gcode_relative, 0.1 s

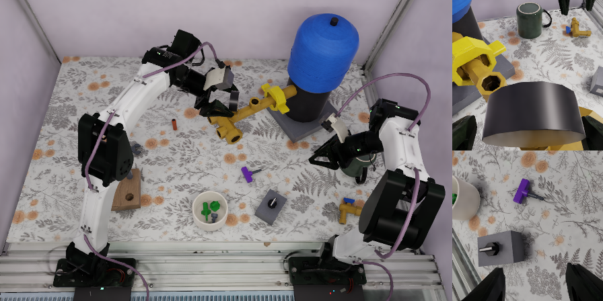R 265 -275 175, 14 66 -74, 71 -59 -39, 42. L 401 -47 228, -14 -87 -48, -98 18 -4, 75. Camera -161 4 956, 49 -4 -87, -1 -100 4

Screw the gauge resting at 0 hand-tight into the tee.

T1 G91 G1 X-4.8 Y-10.7 Z-6.7 A-3.3 B-0.4 C1.9 S43.5
T2 G91 G1 X7.8 Y4.2 Z8.2 A-0.3 B-1.5 C2.4 S76.0
